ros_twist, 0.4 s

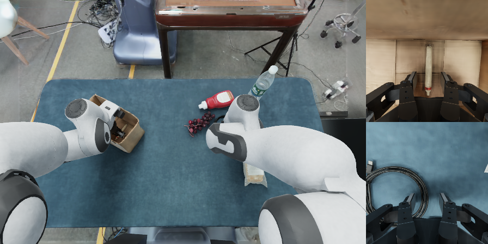R 556 -202 21, 0 0 -100, -100 -5 0, 40. L 536 298 33, 12 -7 -99, -43 -90 1, 40. Camera 252 -17 883, 39 2 -92, 6 -100 0

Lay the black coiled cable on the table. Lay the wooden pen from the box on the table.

right_twist: {linear: {x: -0.001, y: 0.001, z: 0.001}, angular: {x: 0.00, y: 0.00, z: 0.00}}
right_gripper: {position: 0.040}
left_twist: {linear: {x: 0.001, y: 0.001, z: 0.001}, angular: {x: 0.00, y: 0.00, z: 0.00}}
left_gripper: {position: 0.040}
